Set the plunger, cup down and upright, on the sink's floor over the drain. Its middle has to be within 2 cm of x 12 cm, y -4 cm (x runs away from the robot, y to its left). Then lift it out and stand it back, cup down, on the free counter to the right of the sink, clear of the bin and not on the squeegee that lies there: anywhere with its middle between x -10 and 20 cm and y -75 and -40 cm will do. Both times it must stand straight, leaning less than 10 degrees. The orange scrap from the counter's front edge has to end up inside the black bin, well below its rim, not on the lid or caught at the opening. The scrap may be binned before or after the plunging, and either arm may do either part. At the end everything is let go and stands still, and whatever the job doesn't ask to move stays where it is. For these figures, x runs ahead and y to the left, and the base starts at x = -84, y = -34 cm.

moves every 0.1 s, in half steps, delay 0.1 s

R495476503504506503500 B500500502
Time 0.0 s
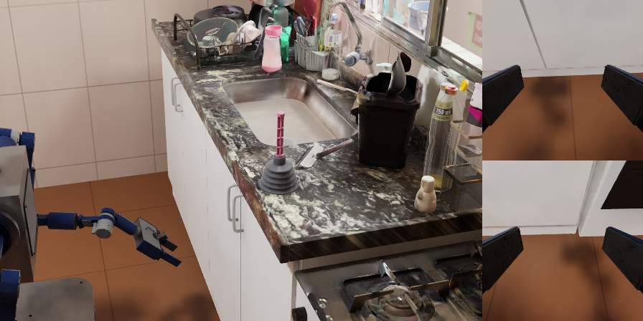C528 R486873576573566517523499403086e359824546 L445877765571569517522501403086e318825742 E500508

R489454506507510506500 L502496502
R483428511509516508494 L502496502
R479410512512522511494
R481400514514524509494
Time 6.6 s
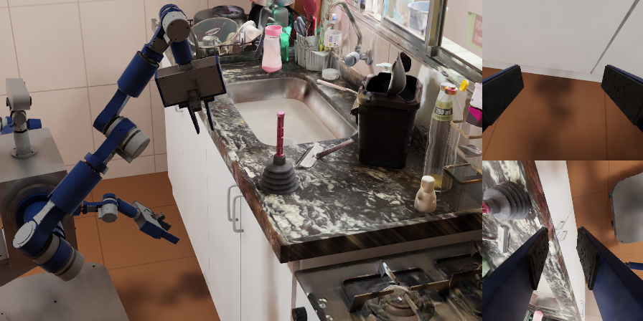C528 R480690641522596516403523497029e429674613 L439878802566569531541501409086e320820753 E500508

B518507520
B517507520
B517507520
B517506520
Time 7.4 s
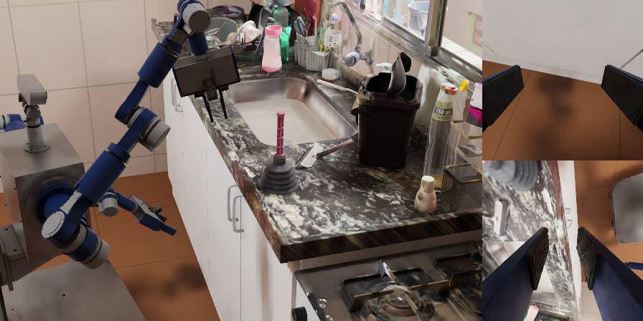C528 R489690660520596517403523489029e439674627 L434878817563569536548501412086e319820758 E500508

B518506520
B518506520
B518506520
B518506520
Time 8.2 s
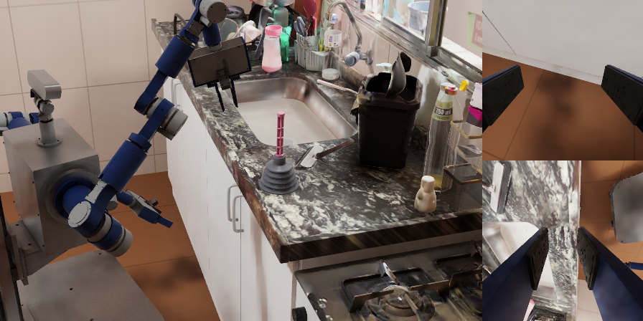C528 R495690678519596519404523481029e449674641 L428878830560569541555501416086e319820762 E500508

B518506520
B518506520
B518506520
B518506520
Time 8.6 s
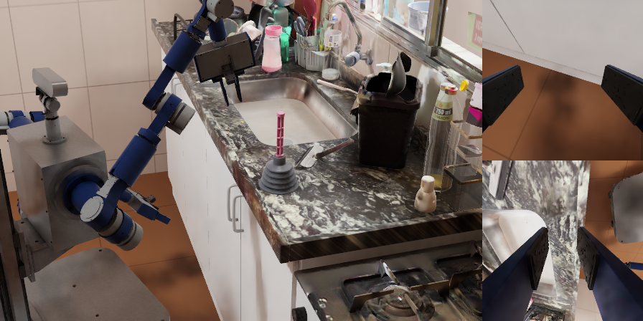C528 R498690686518596520405523478029e452674648 L425878835559569543558501418086e318820764 E500508

B518506520
B518506520
B518506520
B518506520
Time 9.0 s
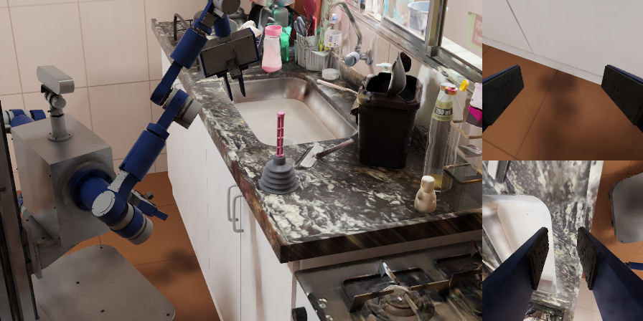C528 R500690696517596520406523474029e457674656 L422878843557569545561501421086e318820767 E500508

B518506520
B518506520
B517506520
B517506520
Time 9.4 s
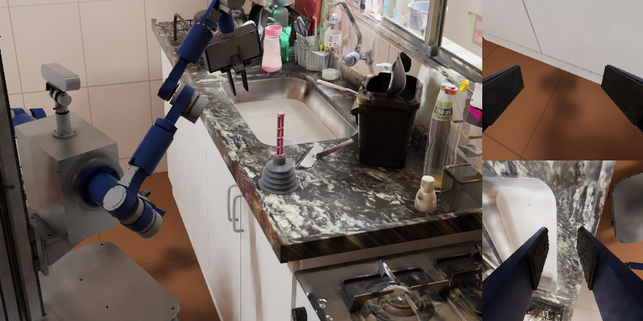C528 R502690706517596521407523470029e460674664 L418878849555569548564501423086e317820769 E500508

B517506520
B518506520
B518506520
B518506520
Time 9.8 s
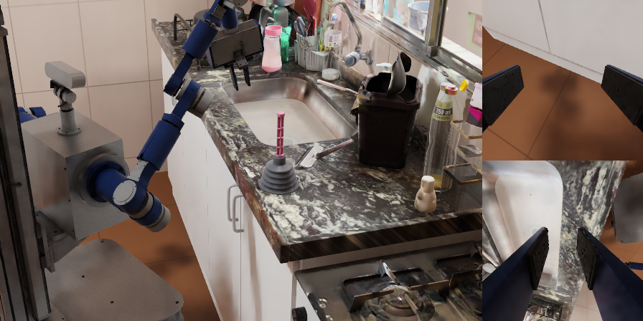C528 R504690715516596522409523466029e463674672 L414878855553569550567501426086e316820771 E500508

B518506520
B518506520
B513505514
B508503508
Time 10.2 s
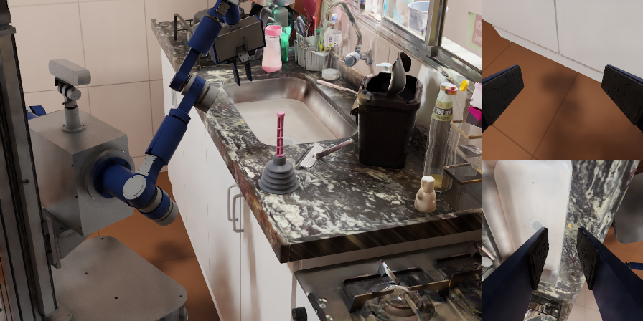C528 R505690724515596522410523463029e466674678 L410878861551569552570501429086e316820773 E500508

hold
hold
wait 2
R500502503497500500500e503498497
R503510511496498499500e506498494
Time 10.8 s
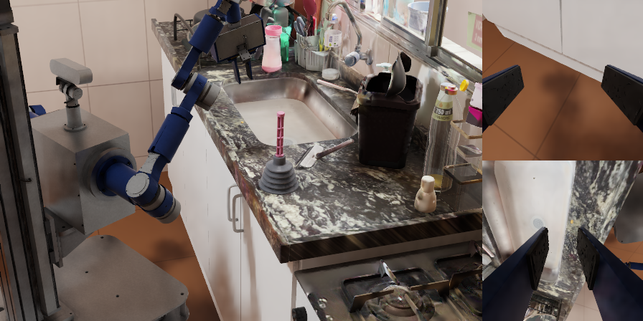C528 R505691726515596522410522462029e467674681 L409878861551569552570501429086e315820773 E500508

R507522518494496497500e507502501
R508536527490496499500e513500495
R505552530487498502500e525496480
R502564527485498505500e536500479
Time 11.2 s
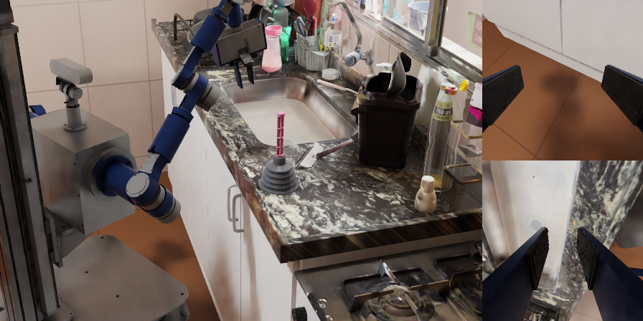C528 R506698732515598515411521459029e469674679 L409878861551569552570501429086e315820773 E500508

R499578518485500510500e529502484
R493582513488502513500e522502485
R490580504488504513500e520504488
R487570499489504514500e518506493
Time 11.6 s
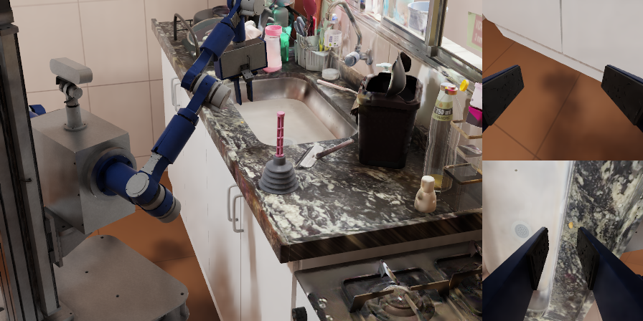C528 R505716735507600505409508458029e474674675 L409878861551569552570501429086e315820773 E500508

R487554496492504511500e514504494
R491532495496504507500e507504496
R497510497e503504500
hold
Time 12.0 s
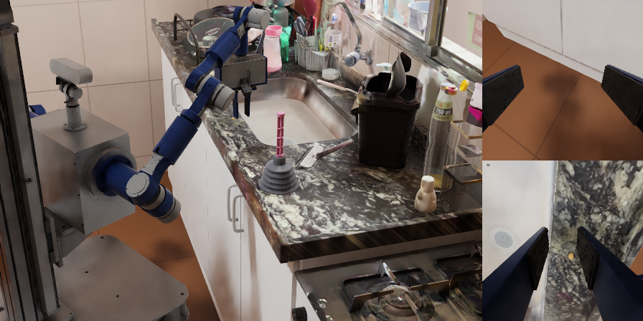C528 R503724734501600501408501460029e476674674 L409877862551568552570501429086e315820773 E500508

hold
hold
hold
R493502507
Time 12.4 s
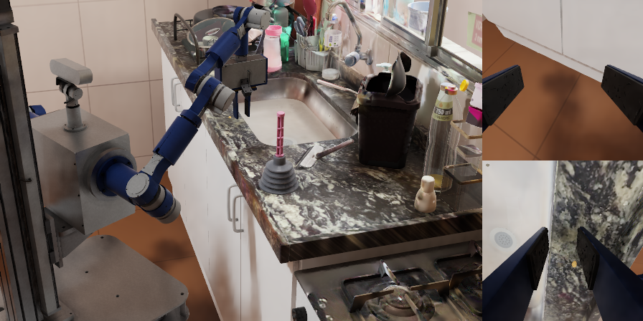C528 R503724734501600501408501460029e476675675 L409877862551568552570501429086e315820773 E500508

R486502514
R485502516
R488502513
R489500512
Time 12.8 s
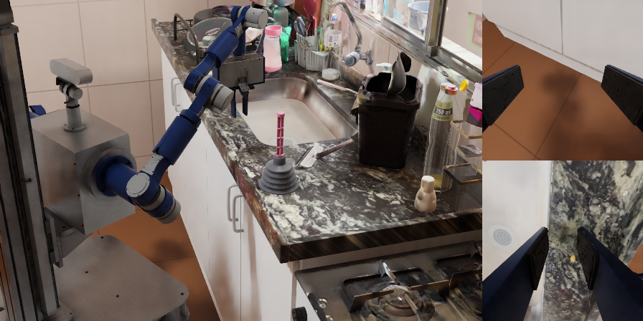C528 R501724736501600501408501460029e475675677 L409877862551568552571501429086e315820773 E500508

R490500510
R492502509
R493502507
R493502507
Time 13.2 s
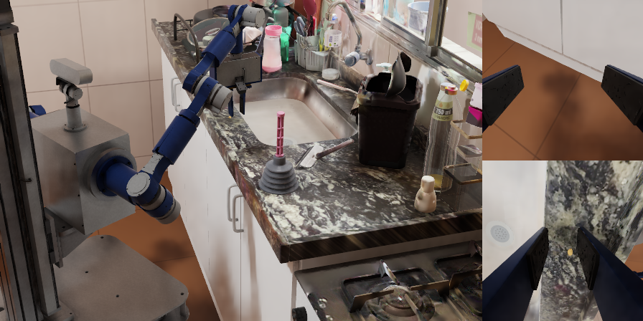C528 R499724739501600501408501460029e474676679 L409877862551568552571501429086e315820773 E500508

R493502507
R493502507
R493500507
R493500507
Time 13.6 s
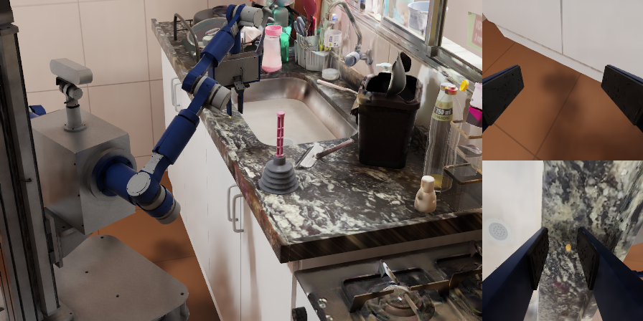C528 R498724740501600501408501460029e474677680 L409877862551568552571501429086e315820773 E500508

R494502506
R494502506
R492502506
R493502507
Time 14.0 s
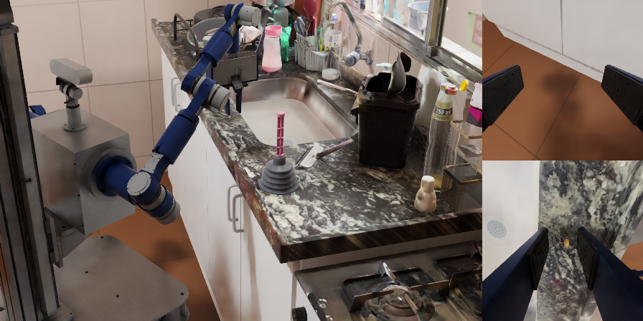C528 R496724741501600501408501460029e473678682 L409877862551568552571501429086e315820773 E500508

R494502506
R494500506
R496500504
R497502503
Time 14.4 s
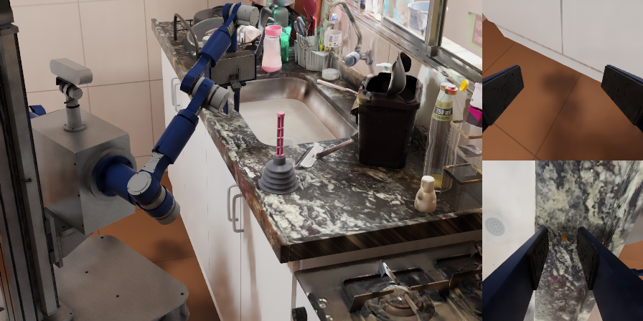C528 R495724743501600501408501460029e472679684 L409877862551568552571501429086e315820773 E500508

hold
hold
hold
R499504501
R496508502
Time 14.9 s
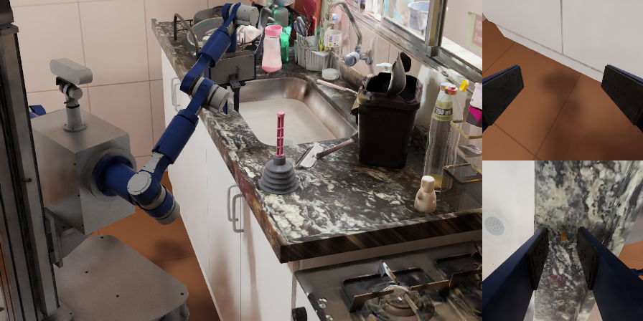C528 R495724743501600501408501460029e472679684 L409877862551568552571501429086e315820773 E500508

R496508502
R497508503
R499506501
R499506501
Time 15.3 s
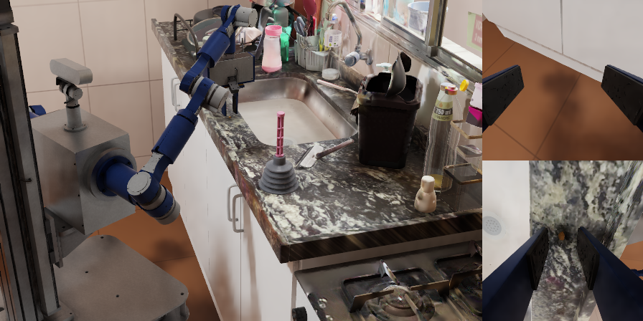C528 R494725743501600500408501460029e472678683 L409877862551568552571501429086e315820773 E500508

R500508500
R500510500
R500506500
R500506500
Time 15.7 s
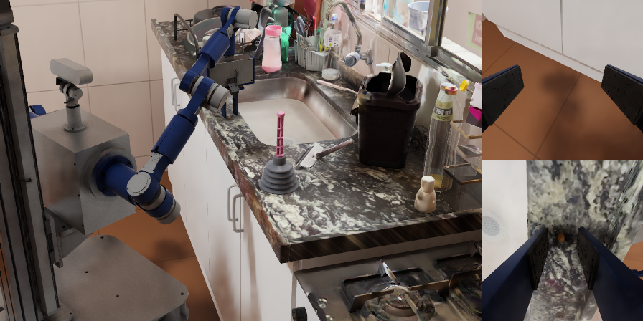C528 R494727743501600500408501460029e472677681 L409877862551568552571501429086e315820773 E500508

R500508500
R500508500
R500508500
R500510500
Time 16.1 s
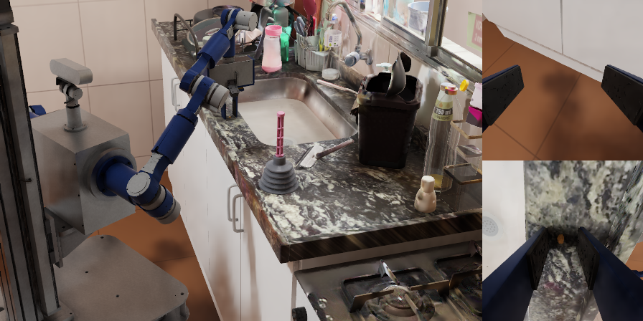C528 R494729744501600500408501460029e472677680 L409877862551568552571501429086e315820773 E500508

R500508500
R500508500
R500508500
R501508501
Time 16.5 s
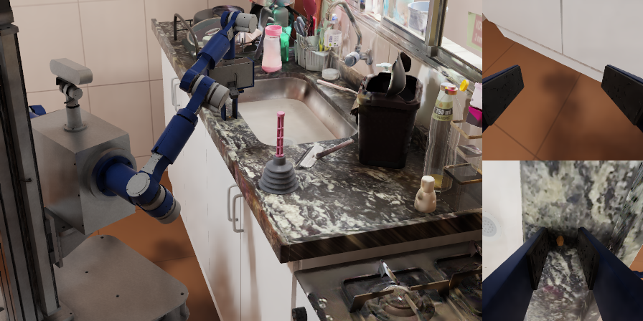C528 R494730744501600501408501460029e472676680 L409877862551568552571501429086e315820773 E500508

R500500500
R500500500
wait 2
R500502500500500500495
R500502500500500500495
